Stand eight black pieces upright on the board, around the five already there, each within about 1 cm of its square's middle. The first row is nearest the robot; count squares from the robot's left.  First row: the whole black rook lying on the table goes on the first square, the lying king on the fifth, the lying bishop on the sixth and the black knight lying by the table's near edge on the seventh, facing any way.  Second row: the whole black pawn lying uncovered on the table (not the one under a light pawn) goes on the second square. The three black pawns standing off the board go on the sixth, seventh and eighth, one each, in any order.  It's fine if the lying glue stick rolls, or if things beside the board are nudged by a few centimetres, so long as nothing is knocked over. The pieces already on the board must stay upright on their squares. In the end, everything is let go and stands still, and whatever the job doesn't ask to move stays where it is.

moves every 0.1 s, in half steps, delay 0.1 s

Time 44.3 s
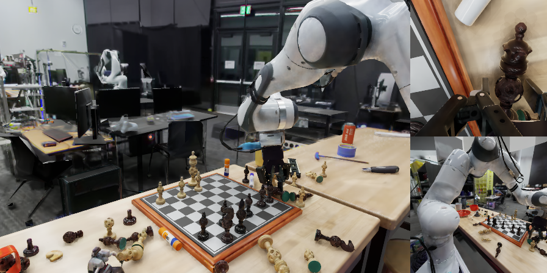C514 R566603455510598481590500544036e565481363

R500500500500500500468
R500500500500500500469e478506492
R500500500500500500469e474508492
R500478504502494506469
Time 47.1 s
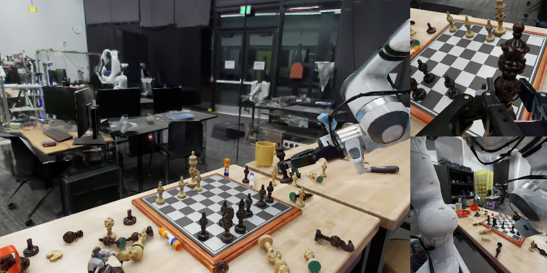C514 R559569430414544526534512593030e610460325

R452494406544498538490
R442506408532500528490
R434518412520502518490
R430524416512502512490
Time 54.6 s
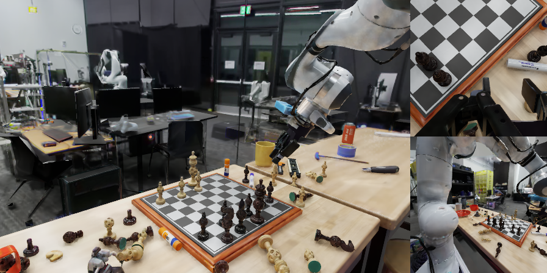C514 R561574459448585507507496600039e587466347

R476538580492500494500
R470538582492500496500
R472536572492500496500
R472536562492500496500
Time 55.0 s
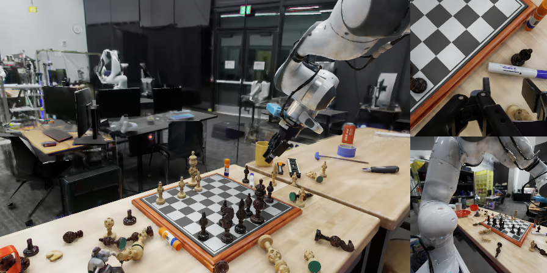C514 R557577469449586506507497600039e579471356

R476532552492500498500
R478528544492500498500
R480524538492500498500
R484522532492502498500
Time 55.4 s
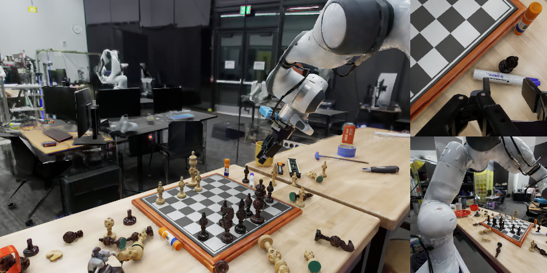C514 R553581476450586506506497600039e575476362

R486520526492502500500
R486518522492502500500
R488518520492500500500
R486518520492500500500
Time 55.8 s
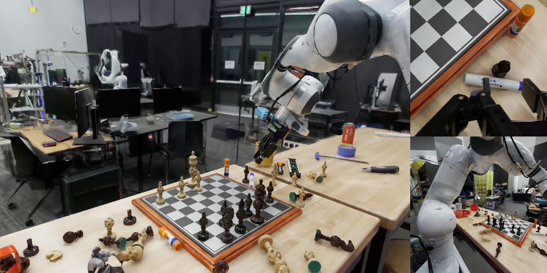C514 R552582480450586506506497600039e574479365

R488518518492500500500
R492516512492500500500
R494514508492502498500
R496512506492502500500
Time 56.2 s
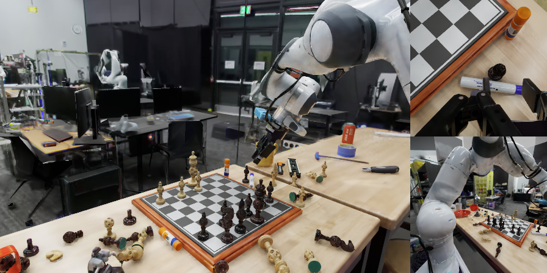C514 R550583481450586506506497600039e573481367

R496510504492502500500
R498512502492500500500
R498512504494500498500
R500510504
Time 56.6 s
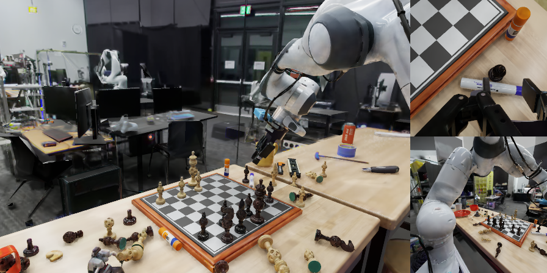C514 R550583482449586504507499600039e573482368

R500506502
hold
hold
R502496496
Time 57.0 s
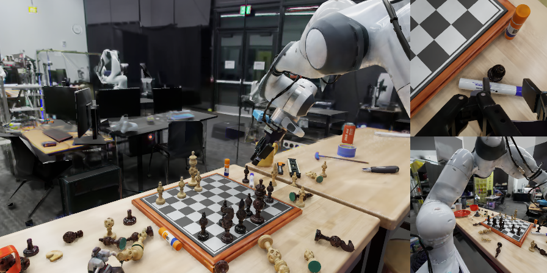C514 R550585482450587503507500600039e572483369

R504496496
R504498496
R502498494
R502498494
R502498494
R500496496
R500496496
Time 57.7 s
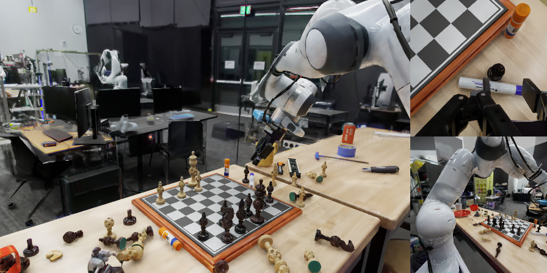C514 R550585482450587503506500600039e572483369

R500496496
R498496496
R498496496
R498498496
R500500496
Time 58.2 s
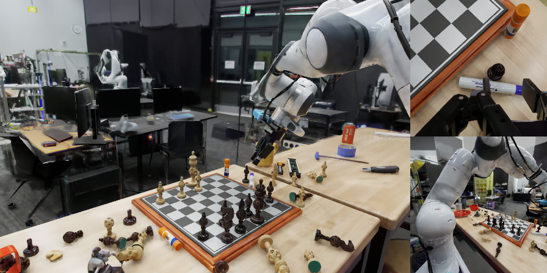C514 R550584482451587503506500600039e572483369

R500500496
R500502496
R500502496
R486528496
R472552496
R466564500
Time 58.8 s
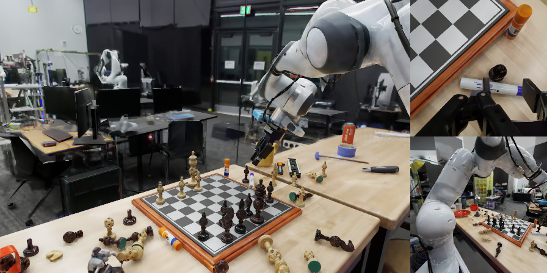C514 R549585481450587502506501600039e572483369

R466568510
R474560518504504500500
R480552524506504502500
R486542526506504502500
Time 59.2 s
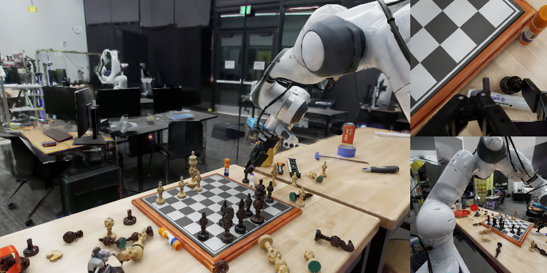C514 R544592479450587500505503600039e570485370

R490538526506504500500
R494530526508502500500
R496522528508502500500
R496516528508502502500
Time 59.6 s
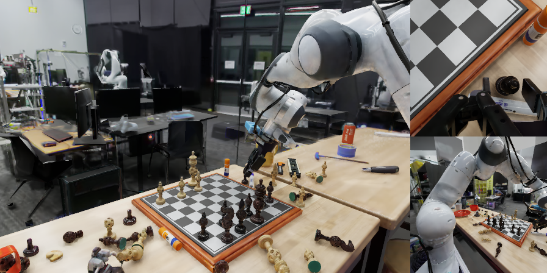C514 R543596479451587499506504600039e569486371

R498514528508502502500
R498516528508502502500
R498516526508502502500
R498516522506500500500
R500512518
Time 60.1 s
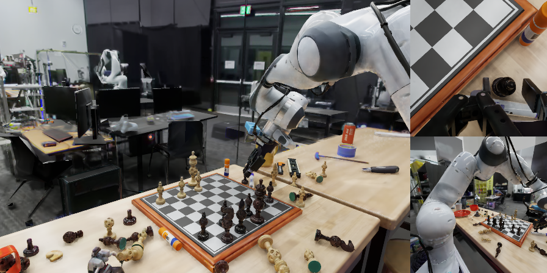C514 R542597480450586502507502600039e569487372

R500504514502500500460
R500498510502500500460
R502494504502500500463
R504494500500500500473
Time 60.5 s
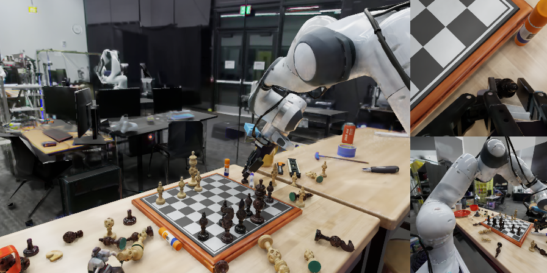C514 R542598482450586503507500600024e568488373

R504496498500500500479
R502496496500500500479
R496478484500500500479
R490456474
R482422450498492498490
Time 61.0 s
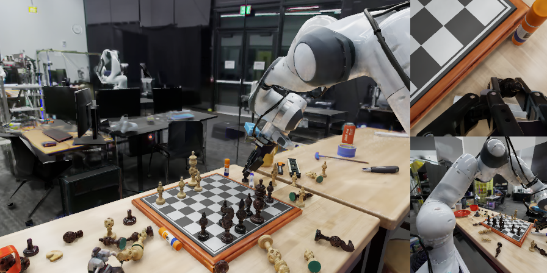C514 R542597483450587504506500600021e568488372

R476392424498484498490
R478378392496474496490
R484372370494468496490
R496408388492476498490
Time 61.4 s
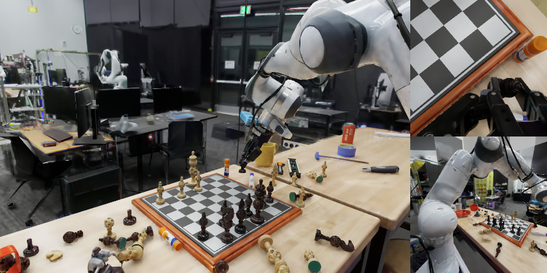C514 R538584478452588502497496600021e569482366

R500420378492474498490
R504430368492468496490
R502436362492464496490
R500438362492462498490
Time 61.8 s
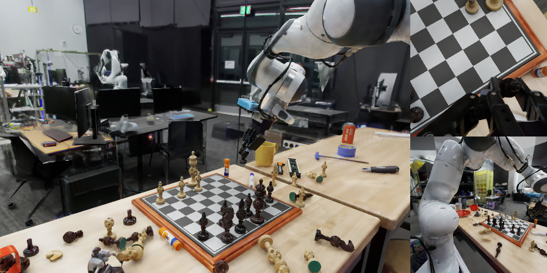C514 R536572466453588494483497598021e574473357

R502444372494464500490
R508454372494464500490
R510460372496464500490
R508464374496466500490
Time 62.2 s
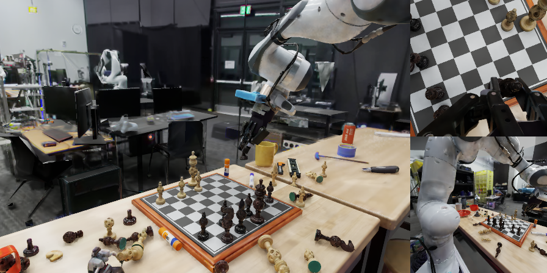C514 R534564452455588485466499594021e579467349

R508478370496466500490
R508490368496466500490
R508500368496468500490
R512524378496468502490
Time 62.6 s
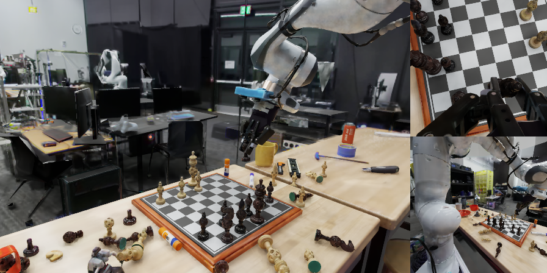C514 R533562438458588478452499587021e585464342

R514544388496470502490
R518560400496472502490
R522578426498478500490
R522586448500482498490
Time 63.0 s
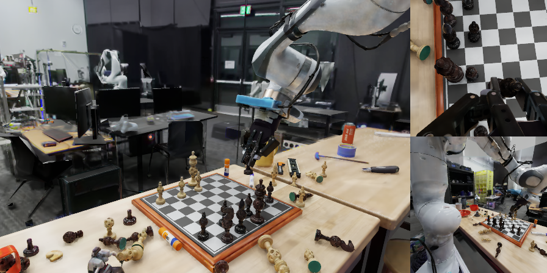C514 R534568426460586469440500580021e588462339

R520584466502486498490
R514570478500490500490
R508562486
R508552490
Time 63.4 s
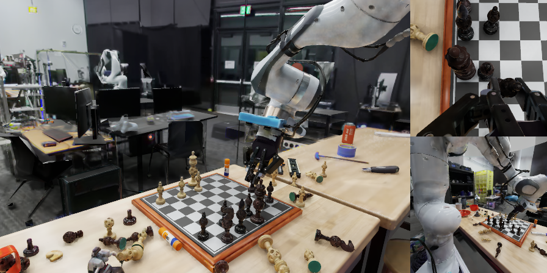C514 R536580421462586467435500576021e586463341

R508546492
R510538490
R510532490
R508522490
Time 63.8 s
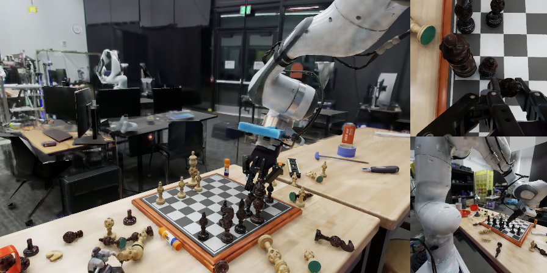C514 R537586421463586466434501575021e582465343

R508518490
R508518490
R508520490
R508522490
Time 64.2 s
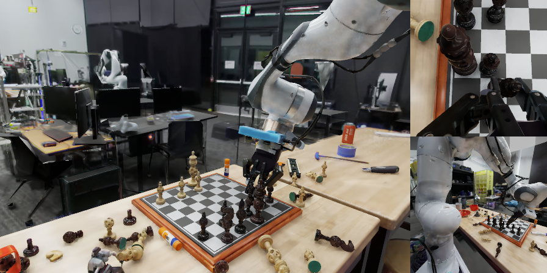C514 R537589422463586466434500575021e581465345

R508518488
R506512488
R506506488
R504504488
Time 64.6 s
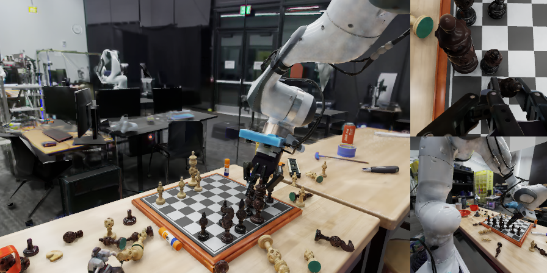C514 R538591422463587466434501575021e580466345

R504502488
R502502490
R500498492
R498496494
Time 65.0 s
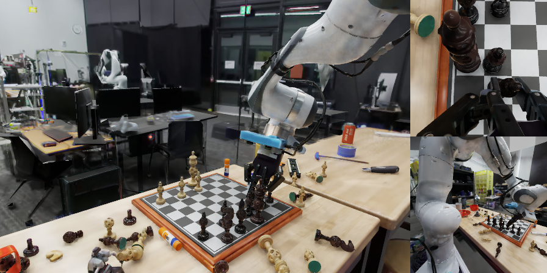C514 R538592421463586466434501575021e580466345

R498494496
R498492496
R500492496
R500494498
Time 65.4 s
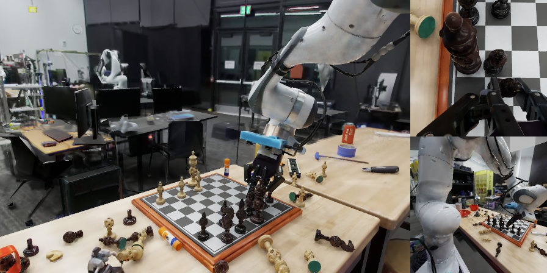C514 R538592420462586466434501575021e580466345

hold
hold
hold
hold
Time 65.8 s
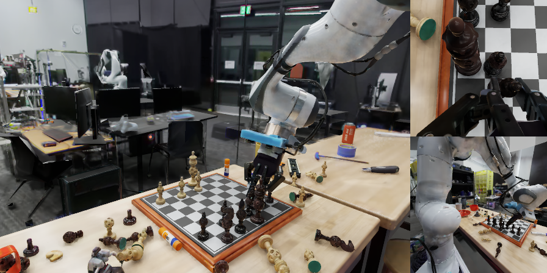C514 R538591420462586467434500575021e581465345

hold
R500506506
R500510510
R500510510
R500510510
R500510510
R498510510
R498508510
R498506510
R498506510
R498506508
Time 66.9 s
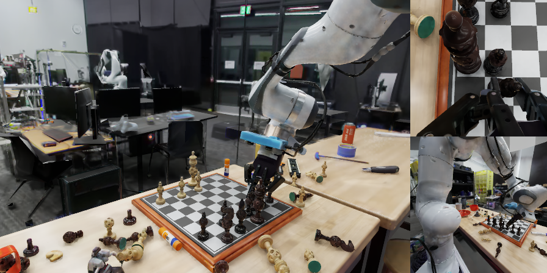C514 R538592421462586466434500575021e580466345

R498504504
hold
R500500500500500500514
R500502498500500500514
